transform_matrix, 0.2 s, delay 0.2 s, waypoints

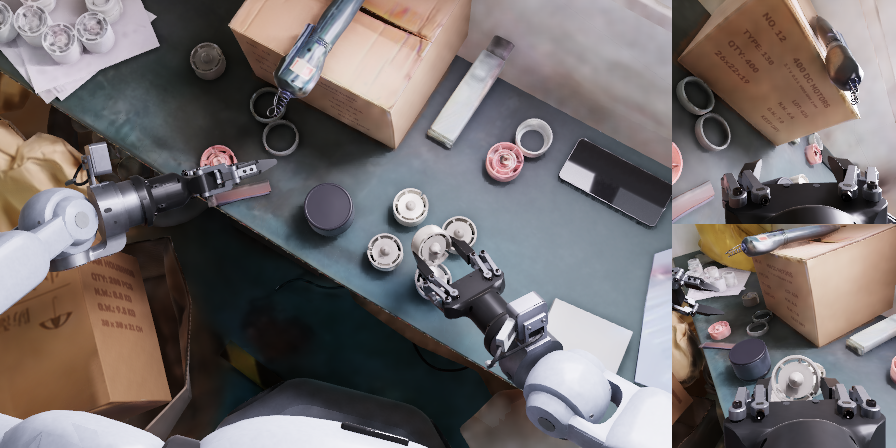R 375 -40 141, 58 60 -55, 67 -73 -9, 52. L 438 222 135, 57 -76 -30, -12 -45 89, 75. Camera 110 34 1329, 22 5 -97, 24 -97 0
right matrix: 0.456 0.673 0.582 0.375 0.317 -0.734 0.600 -0.040 0.832 -0.089 -0.548 0.141; gripper: 0.052
left matrix: 0.809 -0.125 0.574 0.438 0.471 -0.446 -0.761 0.222 0.351 0.886 -0.302 0.135; gripper: 0.075

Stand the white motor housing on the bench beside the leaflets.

right matrix: 0.565 0.632 0.531 0.359 0.404 -0.773 0.490 -0.065 0.720 -0.062 -0.692 0.141; gripper: 0.012
left matrix: 0.783 -0.244 0.572 0.474 0.346 -0.594 -0.726 0.272 0.517 0.766 -0.381 0.124; gripper: 0.076
